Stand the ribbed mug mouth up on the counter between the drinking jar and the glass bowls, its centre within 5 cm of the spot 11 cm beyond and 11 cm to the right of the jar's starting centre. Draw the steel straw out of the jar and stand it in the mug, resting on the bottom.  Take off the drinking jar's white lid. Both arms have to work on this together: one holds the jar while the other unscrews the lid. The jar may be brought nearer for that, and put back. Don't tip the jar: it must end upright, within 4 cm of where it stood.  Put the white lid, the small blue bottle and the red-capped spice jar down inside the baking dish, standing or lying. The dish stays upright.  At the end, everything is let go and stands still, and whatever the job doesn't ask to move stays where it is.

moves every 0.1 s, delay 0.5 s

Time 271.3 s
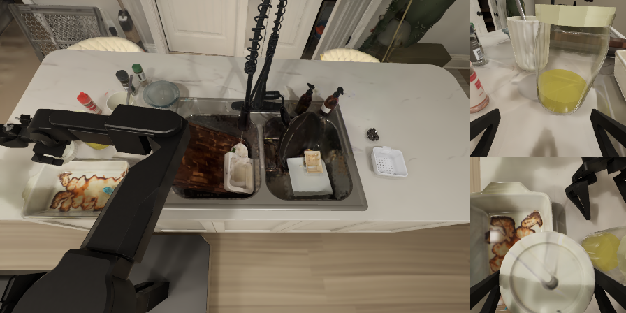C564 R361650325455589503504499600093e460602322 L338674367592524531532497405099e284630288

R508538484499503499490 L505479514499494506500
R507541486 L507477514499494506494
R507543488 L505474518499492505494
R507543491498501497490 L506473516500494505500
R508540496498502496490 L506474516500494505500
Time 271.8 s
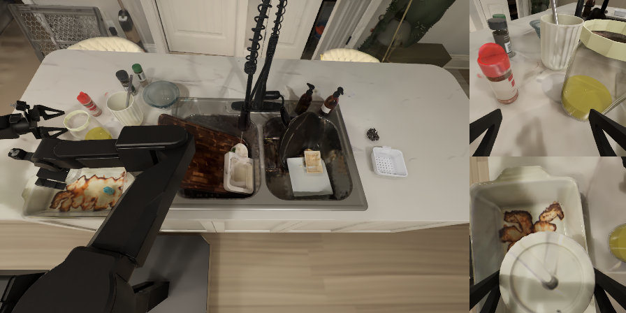C564 R362661313455589505510499600093e461613320 L334668376581537546551494414095e281630285

R507534501499502497490 L506475515500494505500
R506530500499502497490e502519491 L508476513500496503500
R506527500499502497490e502518491 L509479511501497502500
R506521499498502498490 L510484507
R505516503 L513486504501501500500
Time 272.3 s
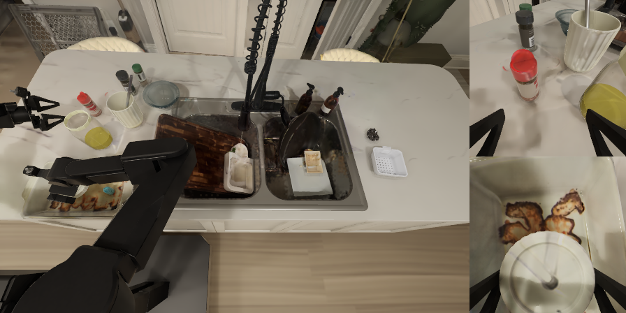C564 R362675307455589505509500600093e461622317 L332663384567550555565496424089e280628285

R505516503 L512486506500500501500
R506518503500502498490 L513483508501499500500
R506519501 L515484507502500500500
R507519500499501497490 L515486506501500500500
R507519500499501497490 L513486507501499501500
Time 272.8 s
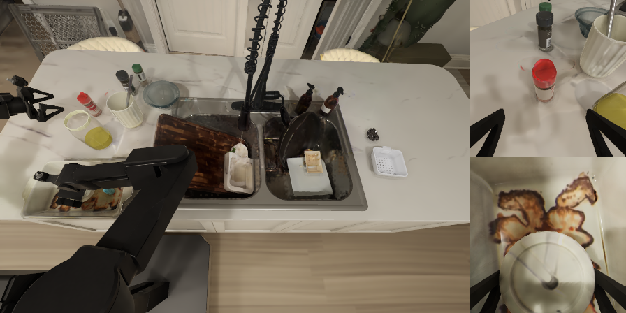C564 R362682306455589504509500600093e460627315 L329659388557557559572499431089e280626287

R506517500499502498490 L515486505
R506515500 L516489501502503499500
R506513500 L515492500502503498500
R506512501 L513492501502503499500
R506512501 L513493501502503499500
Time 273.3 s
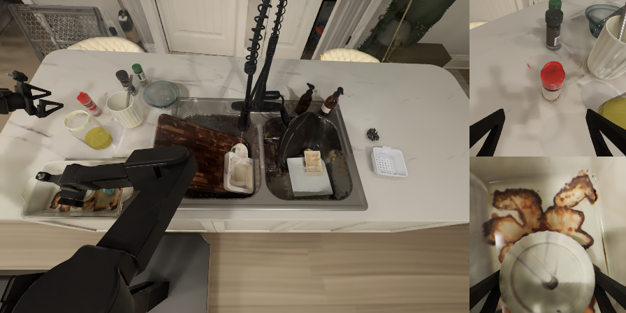C564 R362684307455589505510500600093e460628315 L329656391552559561576500435089e281625288

R506512501 L512492501
R505510500 L510493501
R504505501 L506495500
R503502501 L503496500
R502501501 L502498500
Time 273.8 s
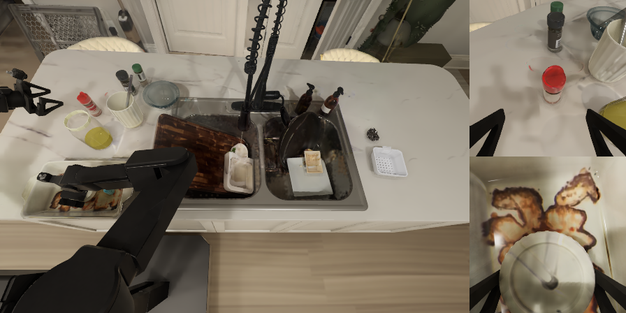C564 R362685307455589505510500599093e460629314 L330655392553559561576500435089e281625289

R502501501
R503501501
R502500501
hold
hold
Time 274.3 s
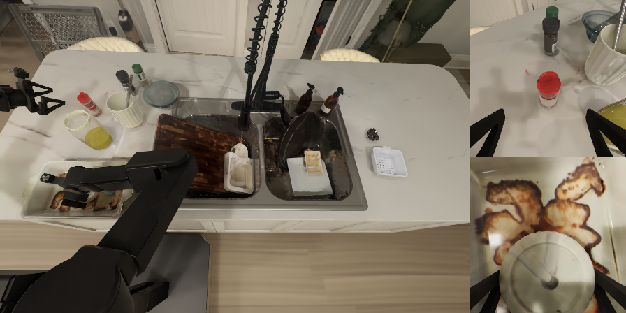C564 R363687306456590504511500599093e460630314 L332654392554558561575500434089e282625289

hold
R500499500500500500514 L503509503
R500499500500500500509 L506520505
R500495500500500500508 L508534508
R500490500 L507543508497498501500
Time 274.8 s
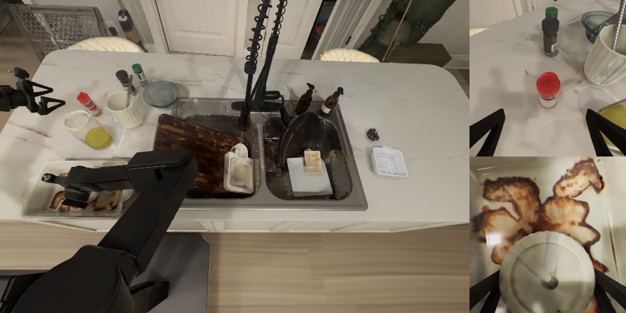C564 R364688307456590505511500599093e461630314 L333654392554558561575500433089e283625290

R499490500 L502535504496498501500
R498482499 L503530504496499501500
R498475499 L502531507497499501500
R496463499 L506532509497498501500
R497459502 L506523510497498501500
